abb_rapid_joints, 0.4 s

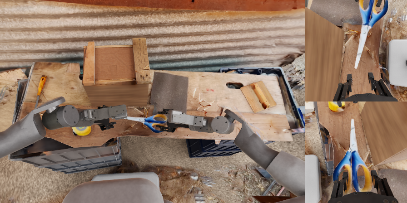R joints -65 99 42 -117 46 0 30, 369 -148 115, 30 73 -61, 95 -16 28, 48. L joints -79 55 79 -124 -52 58 -26, 373 43 137, 27 -49 -83, -96 -15 -22, 35. Camera 118 -10 889, 39 -13 -91, -6 -99 12
T_ROB_R: MoveAbsJ [-64.8,99.4,41.5,-117.5,45.9,0.3,29.5], vmax, fine, tool0;
T_ROB_R: g_MoveTo 48.3;
T_ROB_L: MoveAbsJ [-78.5,54.6,78.6,-123.9,-51.9,58.2,-25.9], vmax, fine, tool0;
T_ROB_L: g_MoveTo 34.7;

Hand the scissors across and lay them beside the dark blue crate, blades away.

T_ROB_R: MoveAbsJ [-66.2,57.8,47.7,-127.7,33.4,5.1,37.0], vmax, fine, tool0;
T_ROB_R: g_MoveTo 6.1;
T_ROB_L: MoveAbsJ [-70.5,71.7,72.0,-124.7,-68.0,59.7,-11.1], vmax, fine, tool0;
T_ROB_L: g_MoveTo 32.5;
